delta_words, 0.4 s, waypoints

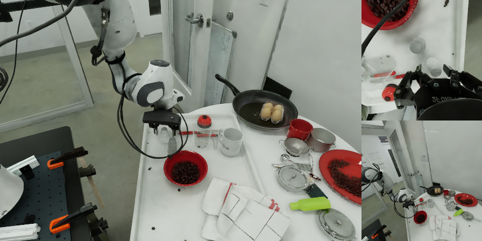R -69 672 693, 1 100 0, -99 1 14, 68. Camera 710, 0 65 76, 100 0 0

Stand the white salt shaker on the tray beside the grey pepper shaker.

R left 5 up 95 near 5 cw 1 close 1
